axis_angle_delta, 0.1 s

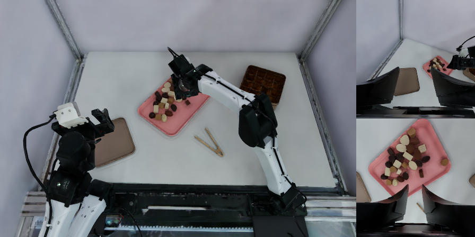R 430 31 111, 53 16 -83, 28 -96 0, 34. L 213 324 296, 97 22 -7, 23 -95 21, 90. Camera -178 35 946, 51 2 -86, 2 -100 -1

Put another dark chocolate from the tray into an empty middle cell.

right position: 3.3 -0.5 -2.5; rotation: 0.00 0.01 1.00 24.3; gripper: 3.5
left rotation: -0.20 -0.98 -0.06 0.1
